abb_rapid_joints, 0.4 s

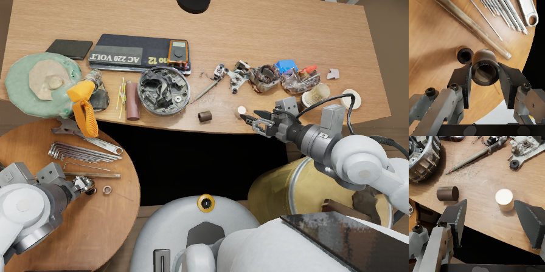R joints -55 34 -19 128 77 -24 35, 373 -69 88, 56 44 -70, 34 -89 -29, 54. L joints 122 -28 -46 -117 -114 24 -37, 200 381 -43, 22 -13 -97, 56 -79 23, 30. Camera 149 201 705, 25 -21 -95, -5 -98 20
T_ROB_R: MoveAbsJ [-55.4,33.8,-18.9,127.8,76.8,-23.7,34.9], vmax, fine, tool0;
T_ROB_R: g_MoveTo 54.3;
T_ROB_L: MoveAbsJ [121.5,-27.6,-45.9,-117.4,-113.6,23.7,-37.4], vmax, fine, tool0;
T_ROB_L: g_MoveTo 30.4;

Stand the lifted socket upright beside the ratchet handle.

T_ROB_R: MoveAbsJ [-54.0,35.6,-23.1,127.4,68.2,-26.6,38.7], vmax, fine, tool0;
T_ROB_R: g_MoveTo 55.1;
T_ROB_L: MoveAbsJ [110.8,-21.2,-35.6,-110.5,-122.5,23.2,-44.2], vmax, fine, tool0;
T_ROB_L: g_MoveTo 18.4;
